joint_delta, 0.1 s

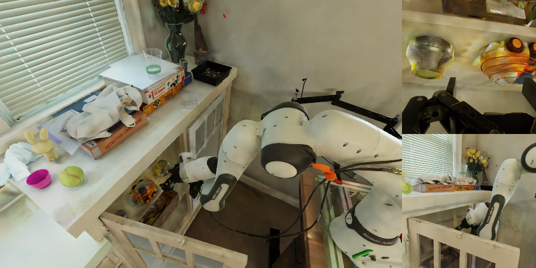R joints -1 68 -8 -97 -6 212 11, 756 -78 100, 73 -7 -68, 8 100 -2, 83. Camera 427 396 932, 21 -69 -69, -96 -29 0

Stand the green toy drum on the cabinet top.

R493548512563517496498506
